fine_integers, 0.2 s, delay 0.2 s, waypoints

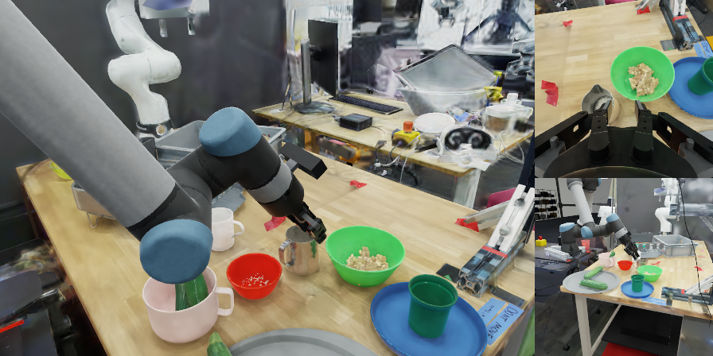R 602 -129 131, 57 -1 -82, -11 -99 -7, 36. Camera 180 -547 521, 55 72 -42, 77 -63 -5
60173,-12939,13143,-29619,1948,-9289,3645

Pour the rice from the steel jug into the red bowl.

56849,-7666,14099,-29372,-494,-10675,3642
